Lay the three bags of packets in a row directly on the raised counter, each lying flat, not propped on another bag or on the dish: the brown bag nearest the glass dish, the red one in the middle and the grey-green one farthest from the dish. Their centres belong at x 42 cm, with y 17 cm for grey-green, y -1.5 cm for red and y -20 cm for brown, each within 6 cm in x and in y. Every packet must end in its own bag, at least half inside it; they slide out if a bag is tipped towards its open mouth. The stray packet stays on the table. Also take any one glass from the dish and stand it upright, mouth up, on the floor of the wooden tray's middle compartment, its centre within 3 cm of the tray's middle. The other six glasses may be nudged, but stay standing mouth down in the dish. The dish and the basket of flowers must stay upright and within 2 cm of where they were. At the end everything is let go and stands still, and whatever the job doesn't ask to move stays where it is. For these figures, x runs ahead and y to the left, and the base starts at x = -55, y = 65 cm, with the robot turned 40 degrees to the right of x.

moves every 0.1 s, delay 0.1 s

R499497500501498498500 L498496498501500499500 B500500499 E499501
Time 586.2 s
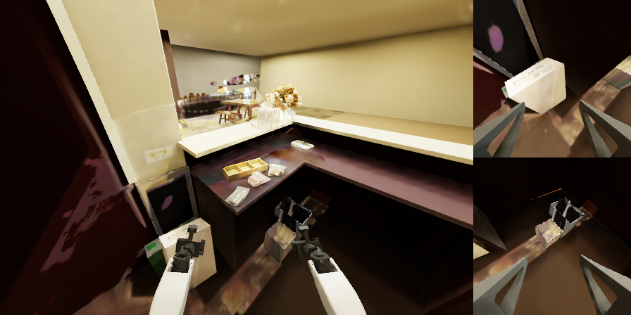C528 R589693365509563577598482503089e583658215 L443690365491563577599514499089e453658214 E500529

R501494499502496497500 L494492496502499498500
R500488498505491494500 L489486491503498496500
R503483497507488491500 L484481487504498495500
R506482496507486489494 L484478484504498494500
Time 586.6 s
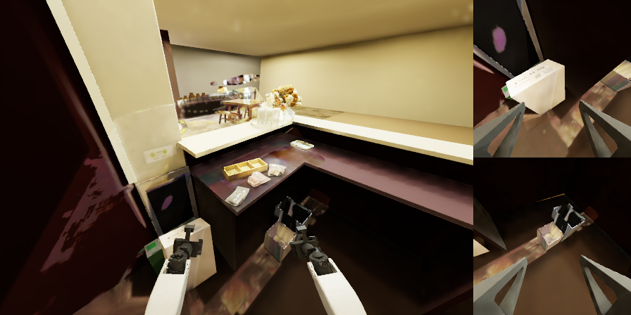C528 R586690365505559581597477511089e588657213 L440686363493561579599510501089e453658212 E500529

R504482496507486489494 L485478483504498494500
R504479496508485489493 L484477484505498494500
R501479496508485489500 L484478484505498493500
R501481496507485489495 L484478484505497493500
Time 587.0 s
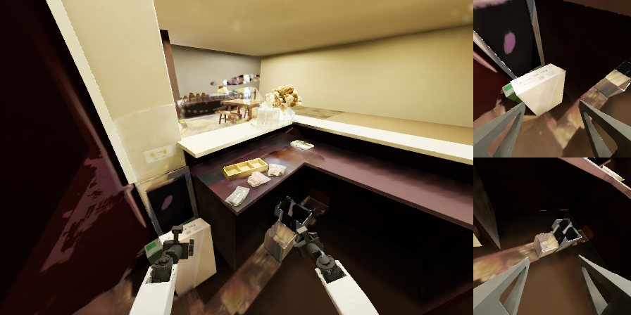C528 R585682365496549587589462526080e602653210 L434676357497557582600500504089e452657205 E500529

R502480496507485489500 L484478484505497493500
R501479496508485489495 L486477484505498493500
R502479496508486488500 L485477484504498494500
R500481496507485489495 L484477484504497494500
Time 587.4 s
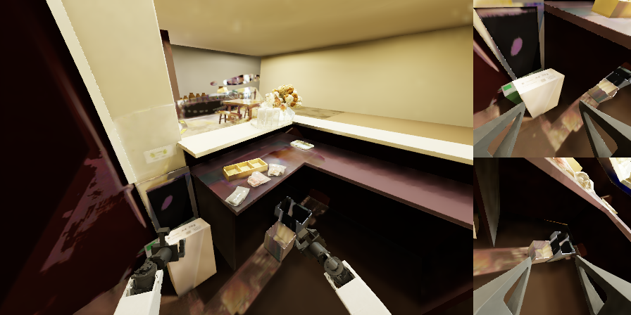C528 R584674364484540590575446537074e616648209 L427666350500551586599490506089e453657200 E500529

R499481497507485489500 L484477484505497493500
R501480497508485489495 L485478484505498493500e497497486
R500479497508485489500 L485479483504498493500e495497486
R500479497508485489495 L483478483504498494500
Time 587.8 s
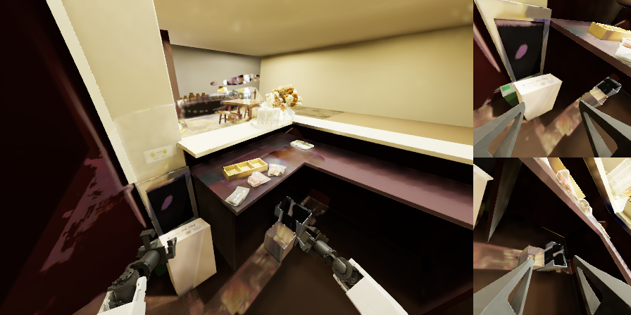C528 R582666363470533589558431545067e628642209 L422657344503545589597478508089e454656196 E500529

R499479497508485489500 L480476484505497495500
R499479497508485489494 L484476485505497494500
R499478498508485488500 L486478484504498493500
R500477499508485488495 L486478484504498493500e494497489
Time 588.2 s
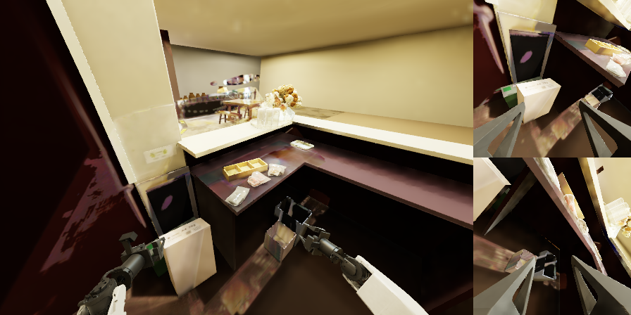C528 R581660361456529585537419546060e638634211 L415647338503539592595470509089e454655192 E500529

R499477499508485489500 L482477484505497494500e490496487
R499477499508486489495 L482478484504497494500
R499478499508486489500 L480477484504497494500
R499478498508485489495 L484476485505498493500e493497491
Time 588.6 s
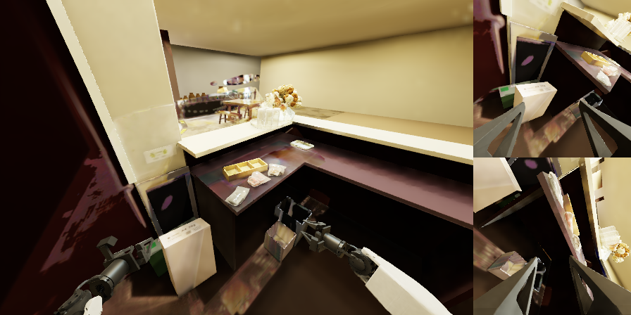C528 R579651360443527578515410542053e646627215 L408638331504533594591460510089e453654188 E500529

R499477499508485489500 L485476486505498493500e490495488
R500477499508485488495 L483478484504497495500
R499477499508485488500 L479477483504496495500
R500478500508486489495 L484479486504497494500e489495489
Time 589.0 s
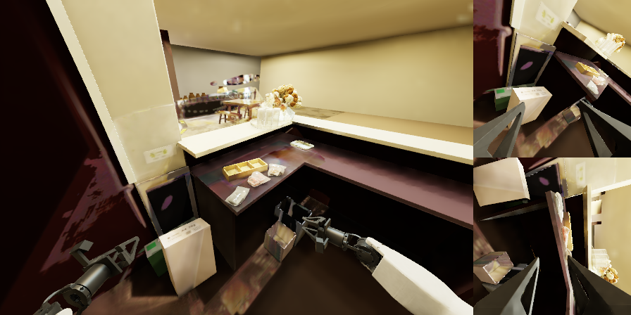C528 R577644358431527567494406532047e653620220 L402628325505525597586450509089e450653186 E500529

R499477500508486489500 L487481488504498494500e483493485
R499477499508486489495 L491488491
R500477499509486489500 L490494493501498500500
R500477500509486489495 L496498498e482491485
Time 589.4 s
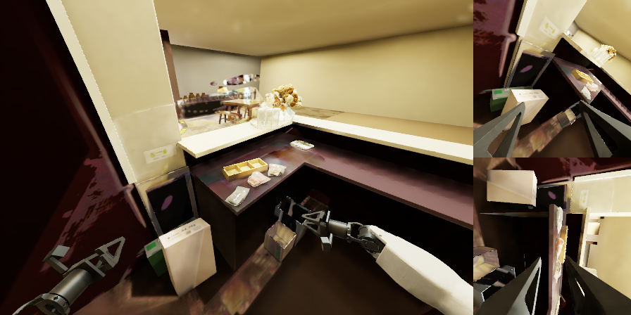C528 R575636357423532555474405518040e657614226 L398621321504521598582444508089e446651182 E500529

R500480500507487491500 Le475488481
R501484501505491494500 L499501498
R502486502505494495500e509482511 L496501498
R502490501504494494500e511480510 L498499500e483491489
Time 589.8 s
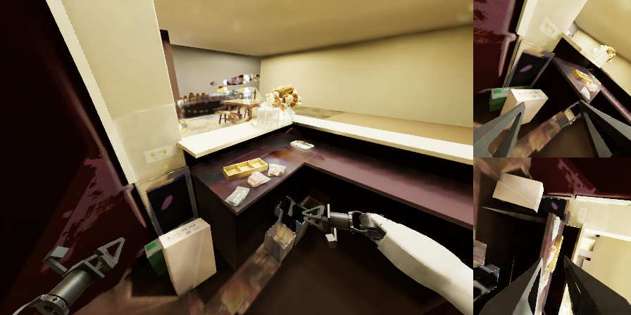C528 R573629356418535545463407504036e659610231 L398621321505521598582443508089e441648177 E500529

R503491500503494493500 L498499500e478489486
R505484504504495495500
R503489503503496497500 L498501499
R503492502503497497495e508482507 Le484491491
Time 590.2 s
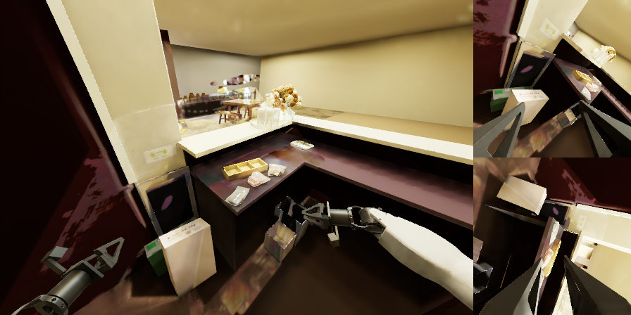C528 R572627355416538539457410497036e661605234 L397621320504521598582444509089e436646174 E500529

R502492501503496496495e510479508 Le480489489
R505492502503497495500
R506488506503500498500
R503495502
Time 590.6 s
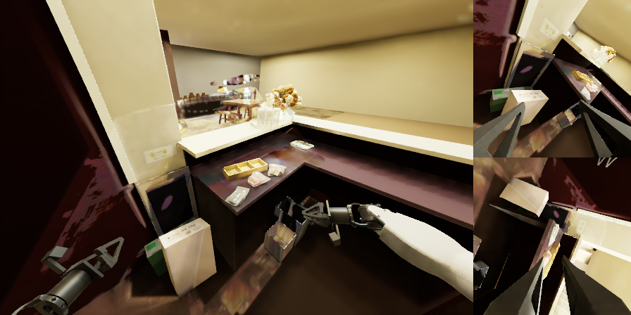C528 R572625355416540536454411492031e663601237 L398621321504520598582444508089e433644172 E500529

R503499500
R503500500
R503500500
hold
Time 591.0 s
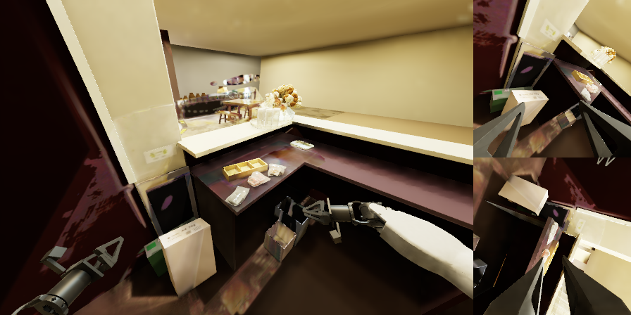C528 R572624356416540537454412492031e663601237 L397621321503520598582443509089e433644171 E500529

hold
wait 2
B503496502
B507493504
B510489506
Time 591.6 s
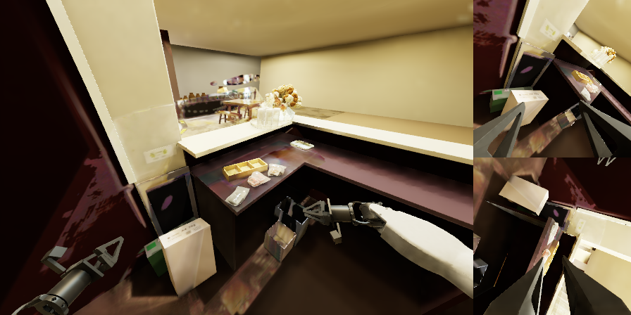C528 R573624356416540537454412492031e664601237 L397621321503520598582443509089e433644171 E500529

B512486506
B513485507
B513485507
B513485507
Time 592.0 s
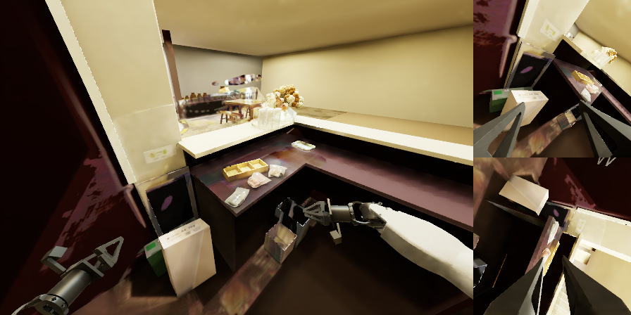C529 R571626354416540537454412492031e662602234 L396622319504520598582443508089e430645170 E500529

B514485507
B514484507
B514484507
B514484507
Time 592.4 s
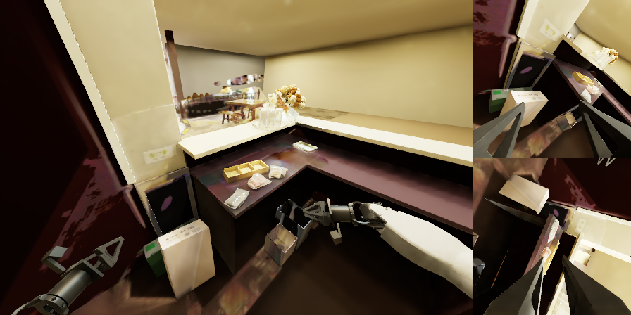C528 R572622356416540536454412492031e663598238 L397618321503520598582443509089e432641172 E500529

B513484507
B513485507
B513485506
B513485507
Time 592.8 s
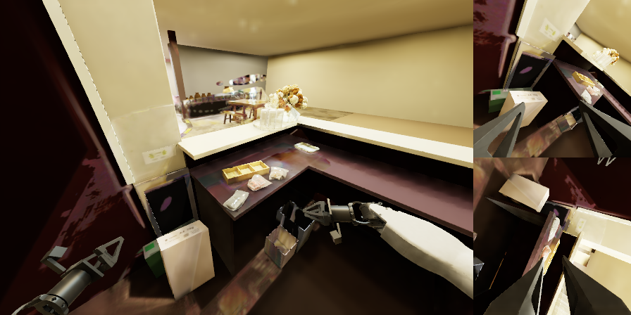C529 R571625356416540536454412492031e662601237 L395621320503520598582443509089e431644171 E500529

B514485507
B514485507
B514484507
B513484507
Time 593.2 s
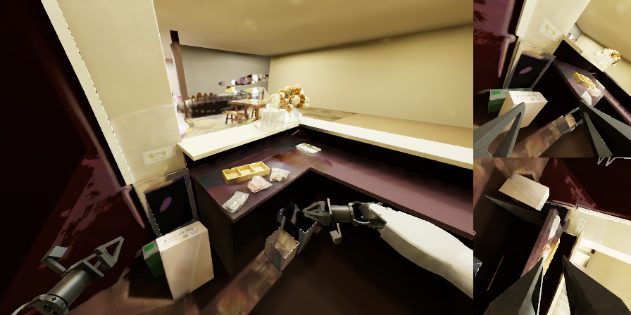C529 R570626351417540538454412493031e659602231 L394622319505520598582443507089e427645169 E500529

B513484506
B513485507
B513485507
B514485507
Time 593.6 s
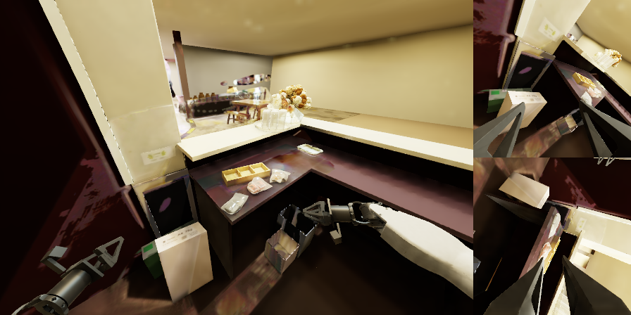C529 R572625353416540537454412492031e663601234 L397621319504520598582443508089e431644169 E500529

B514485507
B514484507
B513484507
B513484506
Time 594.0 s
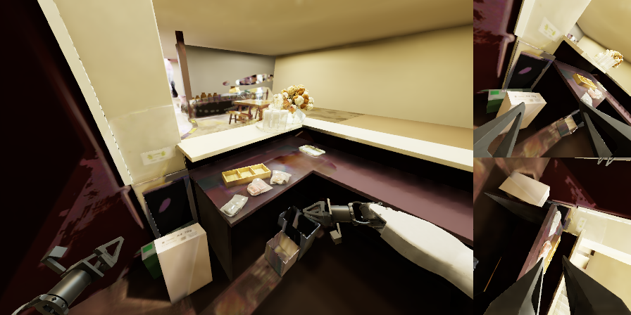C529 R573624354416540537454412492031e662600235 L397620321504520598582443508089e431643171 E500529

B513484507
B513485507
B514485507
B514485507
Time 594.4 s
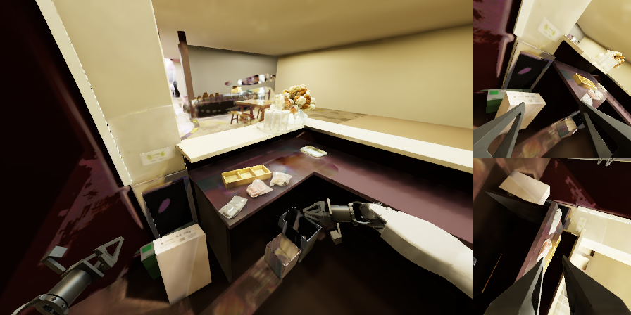C529 R572625352416540537454412492031e662602233 L396622317504520598582443509089e431645168 E500529

B514485507
B514484507
B513484507
B513484507
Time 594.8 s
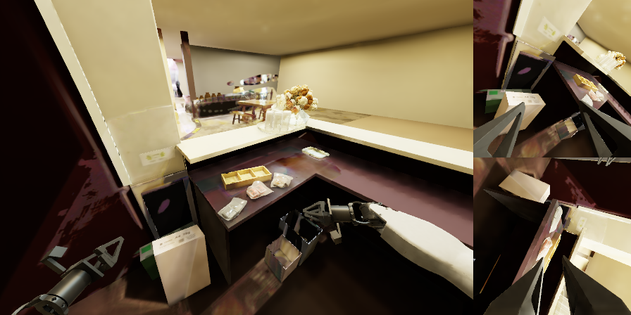C529 R572625354417540537454412492031e661602234 L396622320504520598582443508089e429645171 E500529

B513484507
B513485507
B513485506
B513485507
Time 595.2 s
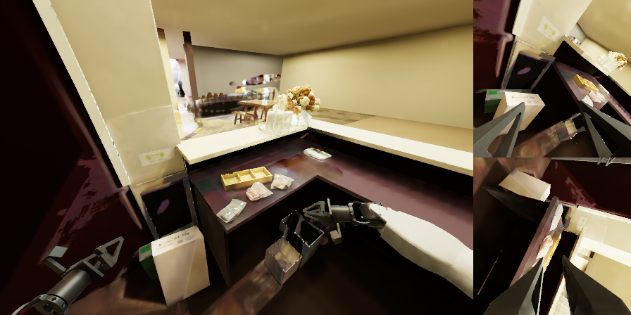C529 R573625350417540538454412493031e661601229 L397621318505520598582443507089e429644168 E500529

B514485507
B514484507
B514484507
B514484507
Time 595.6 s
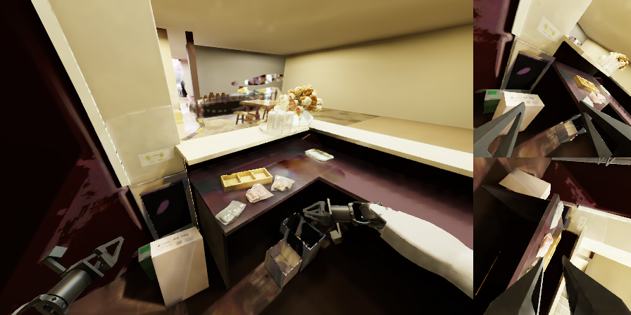C529 R573626352416540537454412492031e664603233 L398623317504520598582443509089e433646168 E500529

B513484507
B513485507
B513485507
B513485506
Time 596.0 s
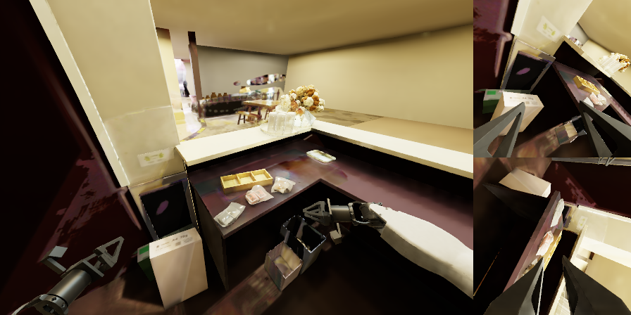C528 R572622355416540537454412492031e662598236 L396618320503520598582443509089e431641170 E500529

B513484506
B513484507
B513484507
B514484507
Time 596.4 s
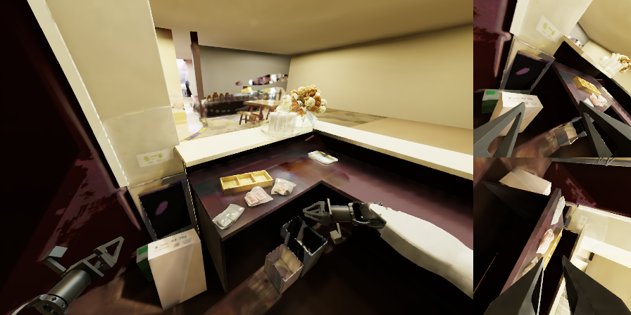C529 R575622353416540536454412492031e667598234 L400618316503520598582443509089e436641167 E500529

B514485507
B514485507
B513485507
B513484507
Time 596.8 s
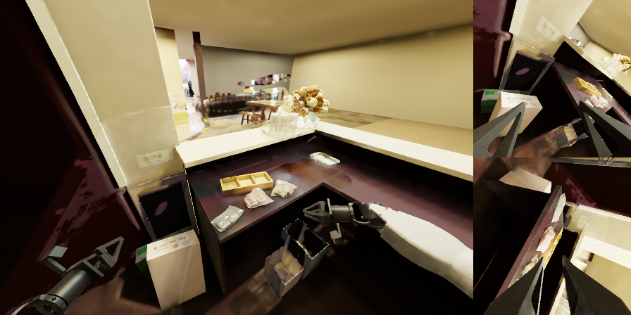C529 R575624357416540537454412492031e666600238 L400620322503520598582443509089e435643172 E500529

B513484507
B513484507
B513484507
B513484507
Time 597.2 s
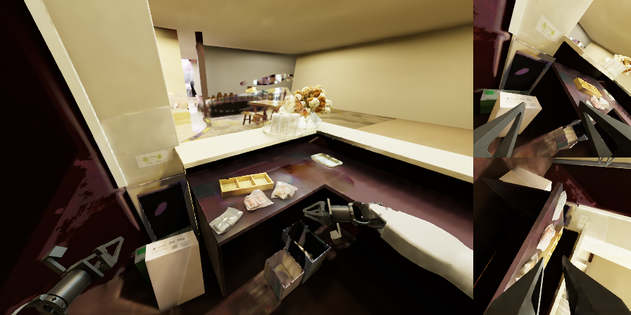C529 R570625353416540537454412492031e660602233 L394622318504520598582443508089e429645168 E500529

B513485507
B513485507
B513485507
B513484507
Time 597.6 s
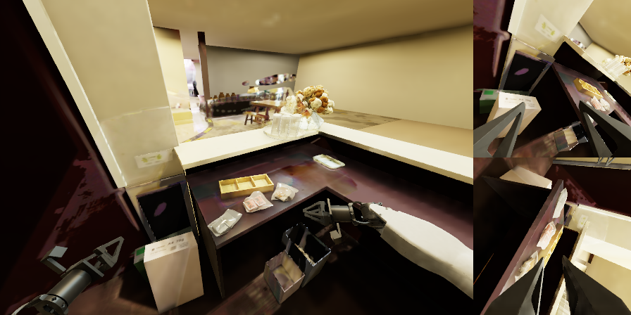C529 R575625349416540537454412492031e665601229 L400621315504520598582443508089e434644165 E500529

B514484507
B514484506
B514484507
B513484507
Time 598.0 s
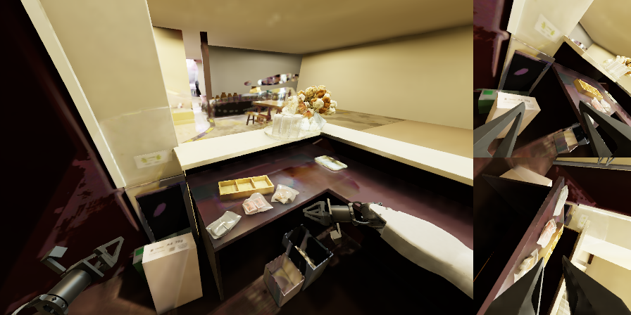C528 R573623353416540536454412492031e665599234 L398619317503520598582443509089e434642168 E500529

B513485507
B513485507
B513485507
B513484507
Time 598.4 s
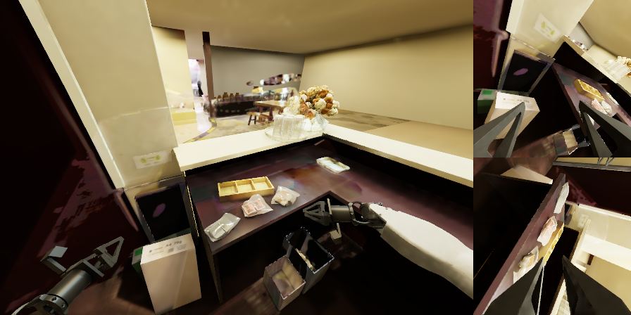C529 R569627355416540537454412492031e660603236 L394623321504520598582443508089e428647171 E500529

B513484507
B513484507
B513484506
B513484507
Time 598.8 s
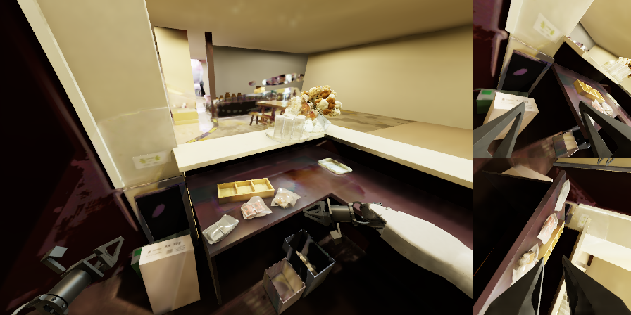C529 R572619351416540536454412492031e664596233 L397616315503520598582443509089e433639166 E500529

B513485507
B513485507
B513485507
B513484507
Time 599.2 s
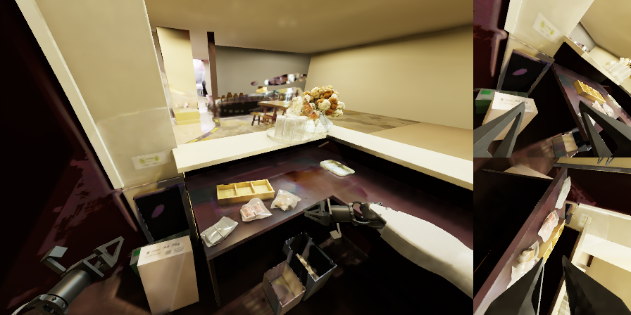C529 R570622353416540536454412492031e662598234 L395618317503520598582443509089e431641167 E500529

B513484507
B513484506
B513484507
B513484507
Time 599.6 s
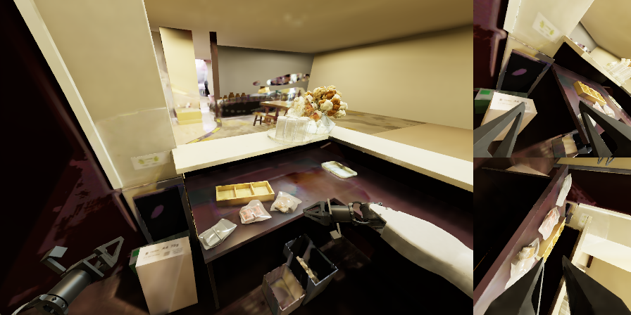C529 R573623353416540536454412492031e664600234 L398620317503520598582443509089e433643168 E500529

B513485507
B514485507
B514485506
B513484506
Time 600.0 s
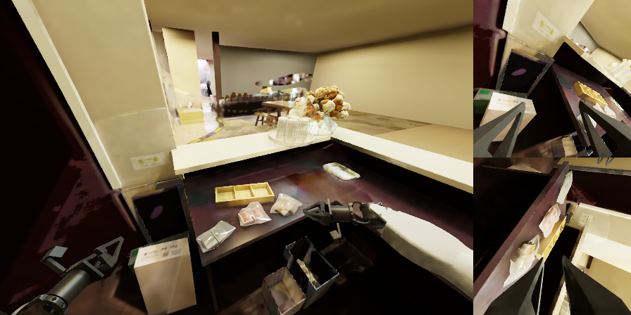C528 R571623350416540537454412492031e662600230 L396620315504520598582443508089e430643166 E500529

B513484507
B513484507
B513484507
B513484507
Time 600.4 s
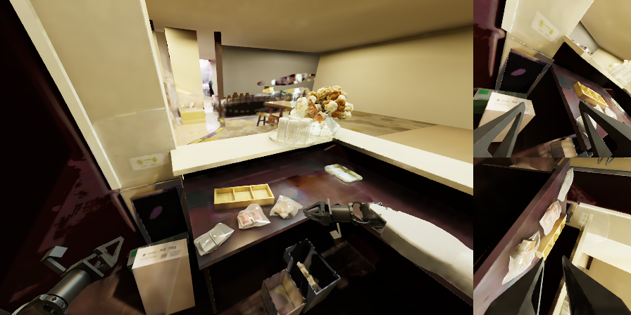C529 R572625354416540536454412492031e663601236 L397622318503520598582443509089e433645169 E500529

B513484507
B513484507
B513484507
B513485507
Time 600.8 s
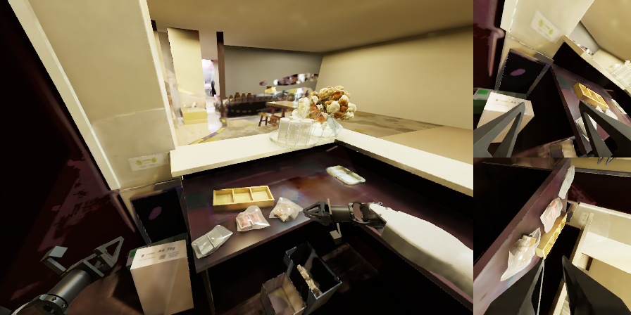C529 R572624353416540537454412492031e663600234 L397620318504520598582443509089e431643169 E500529

B513485507
B513485507
B513484507
B513484506
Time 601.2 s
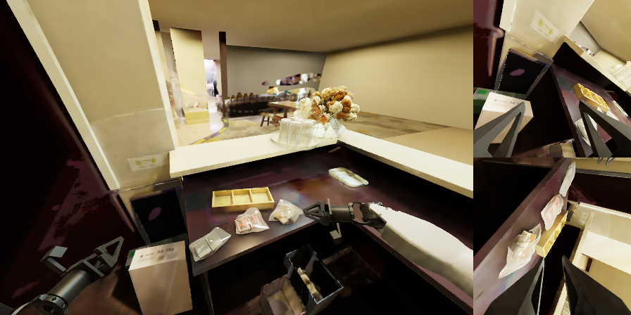C529 R572625352416540537454412492031e662601232 L396621318504520598582443508089e430644168 E500529

B513484507
B513484507
B513484507
B513484507
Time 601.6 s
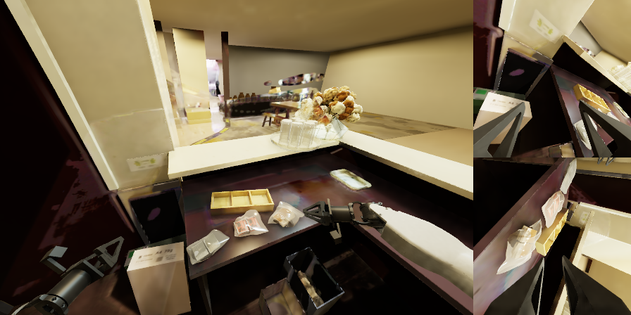C528 R571622354417540538454412493031e660598234 L395618322505520598582443507089e428641172 E500529

B513484507
B513484507
B513485507
B513485507
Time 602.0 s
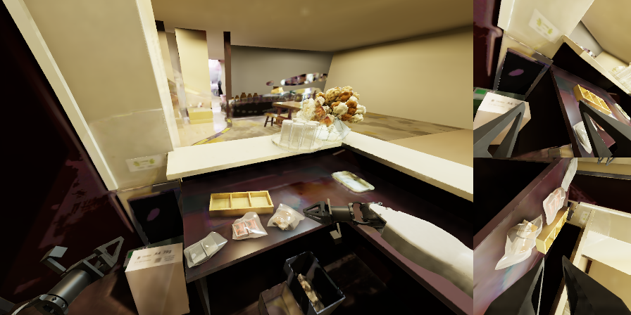C528 R572623356416540536454412491031e663599238 L396619319503520598582443509089e433642170 E500529

B513485507
B513484507
B513484507
B513484506
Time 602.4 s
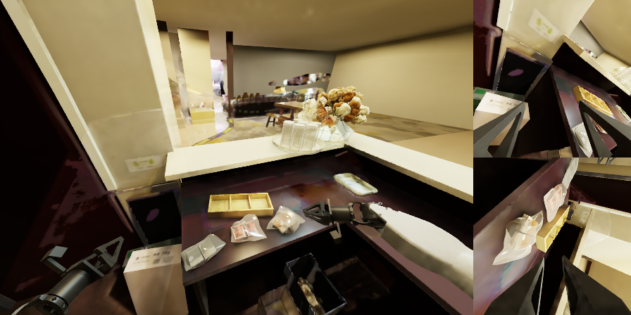C529 R577626352417540537454412492031e667602232 L401623319504520598582443508089e435646169 E500529

B513484506
B513484507
B513484507
B513484507
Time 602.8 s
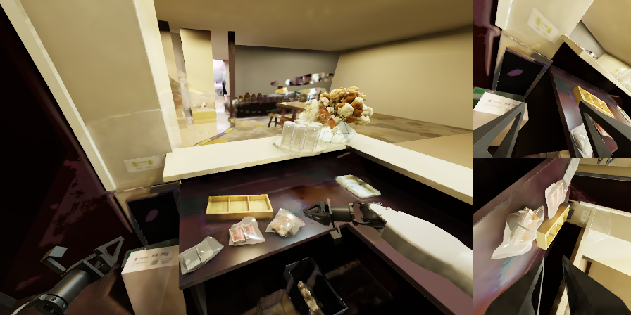C529 R571625355416540537454412492031e661601236 L395621320503520598582443509089e430644171 E500529

B513484507
B513484507
B513485507
B513485507
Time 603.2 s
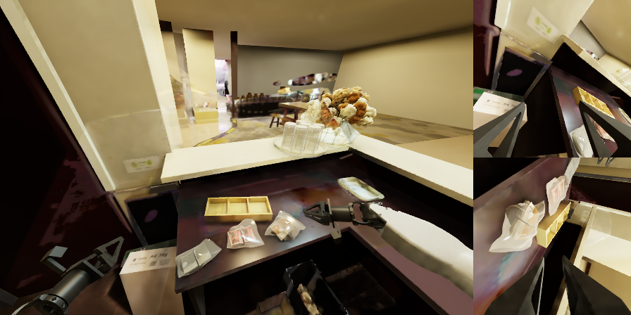C529 R571625353416540536454412492031e662601235 L396621318503520598582443509089e431644169 E500529

B513485507
B513484507
B513484507
B513484507
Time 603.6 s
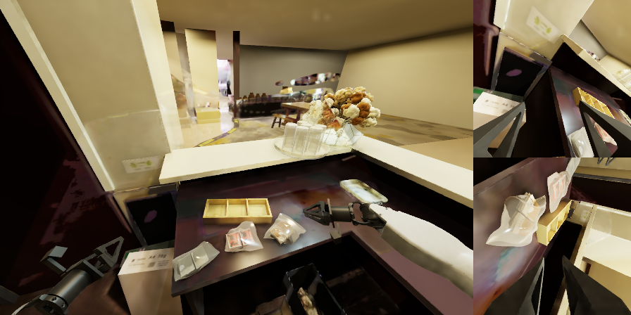C529 R570623358416540537454412492031e660599239 L394619324504520598582443508089e428642174 E500529

B513484507
B513484507
B513484506
B513484507
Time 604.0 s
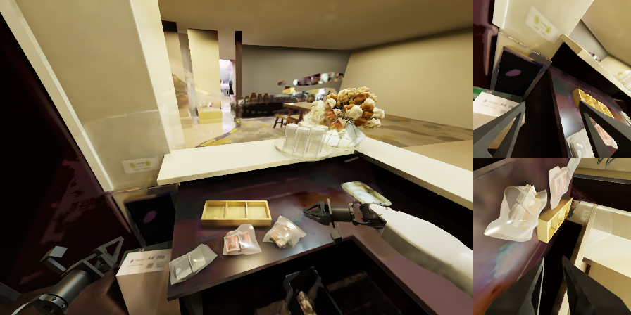C528 R569622356416540537454412492031e659599236 L394619322504520598582443508089e427642172 E500529

B513484507
B513484507
B512484507
B512484507
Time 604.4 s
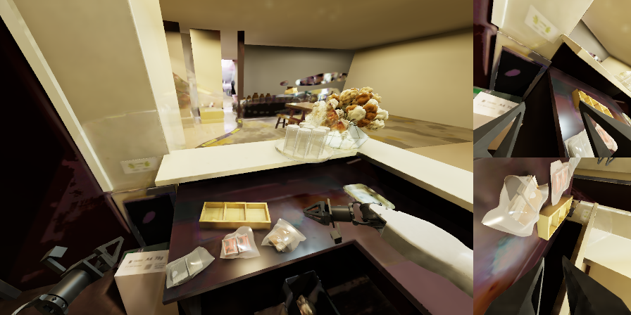C529 R573624353416540536454412492031e665601235 L398621317503520598582443509089e434644167 E500529

B512485507
B513485507
B513485507
B513484506
